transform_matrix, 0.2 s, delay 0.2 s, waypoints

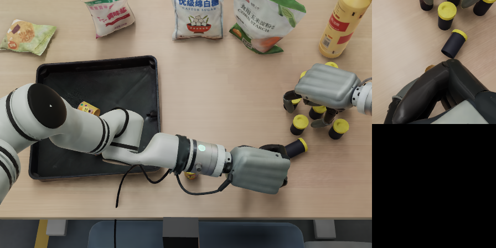R 366 -229 64, -32 29 -90, 56 82 6, 44, tips -21 90 126, -35 126 145, -32 75 86, -48 77 74, -62 75 62. L 270 -149 51, 44 -25 -86, -50 -87 0, 26, tips 2 95 119, 20 121 143, 21 76 82, 37 80 72, 54 79 61. Camera 6 -17 867, 39 3 -92, 2 -100 -3
right matrix: -0.761 0.565 -0.318 0.366 0.491 0.823 0.286 -0.229 0.424 0.061 -0.904 0.064; gripper: 0.044; thumb: -0.021 0.090 0.126; index: -0.035 0.126 0.145; middle: -0.032 0.075 0.086; ring: -0.048 0.077 0.074; little: -0.062 0.075 0.062
left matrix: 0.749 -0.500 0.435 0.270 -0.430 -0.866 -0.254 -0.149 0.504 0.003 -0.864 0.051; gripper: 0.026; thumb: 0.002 0.095 0.119; index: 0.020 0.121 0.143; middle: 0.021 0.076 0.082; ring: 0.037 0.080 0.072; little: 0.054 0.079 0.061

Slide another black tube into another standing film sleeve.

right matrix: -0.761 0.564 -0.322 0.365 0.490 0.824 0.286 -0.228 0.426 0.060 -0.903 0.044; gripper: 0.025; thumb: -0.021 0.092 0.124; index: -0.035 0.123 0.144
left matrix: 0.748 -0.502 0.434 0.266 -0.433 -0.865 -0.253 -0.149 0.502 0.001 -0.865 0.031; gripper: 0.025
